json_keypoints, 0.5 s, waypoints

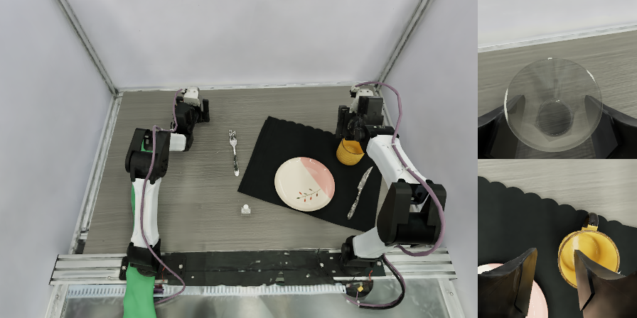R 409 -332 144, 74 -4 -67, -6 -100 -1, 39. L 622 197 41, 97 -17 -18, -17 -98 -1, 66. Camera -160 14 945, 50 2 -86, -1 -100 -3
{"right": {"points": [320.0, -326.7, 224.6, 410.6, -302.3, 144.2, 406.9, -361.3, 143.8]}, "left": {"points": [505.3, 216.9, 62.7, 614.0, 154.2, 40.6, 629.0, 238.9, 41.2]}}

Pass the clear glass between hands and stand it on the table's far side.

{"right": {"points": [323.1, -327.0, 213.9, 413.3, -303.3, 132.6, 408.9, -363.5, 132.6]}, "left": {"points": [507.8, 223.4, 60.2, 620.5, 182.4, 37.7, 627.7, 226.5, 37.7]}}
